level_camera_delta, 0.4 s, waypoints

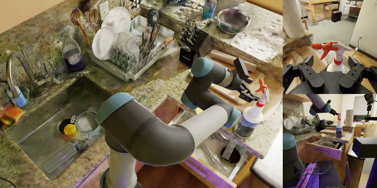R 464 793 648, 87 50 3, 3 -1 -100, 85. Camera 1247, 0 78 62, 100 0 0

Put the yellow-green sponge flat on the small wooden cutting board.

R490558532474470518501
